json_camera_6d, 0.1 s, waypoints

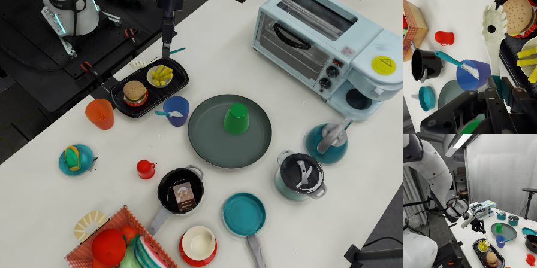R -102 -237 900, -13 94 33, -9 -34 94, 14. Camera 857, 0 -45 -89
{"arm": {"position": [-0.102, -0.237, 0.900], "rotation": [-0.987, -0.090, -0.132, -0.095, -0.339, 0.936], "gripper": 0.014}}

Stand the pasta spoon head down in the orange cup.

{"arm": {"position": [-0.134, -0.222, 0.868], "rotation": [-0.974, -0.211, 0.081, 0.136, -0.263, 0.955], "gripper": 0.000}}
